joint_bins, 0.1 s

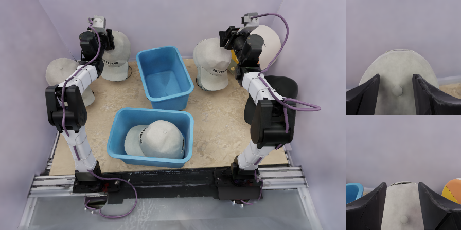R joints -2 95 72 32 -14 10, 537 -275 357, 97 20 15, 22 -97 -13, 46. L joints -3 117 93 24 3 6, 633 268 284, 100 -10 -1, -10 -99 -10, 46. Camera -171 -28 893, 50 -1 -87, -4 -100 -1

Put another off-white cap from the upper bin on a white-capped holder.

128 128 128 128 128 128 130 128 127 131 124 128 128 131
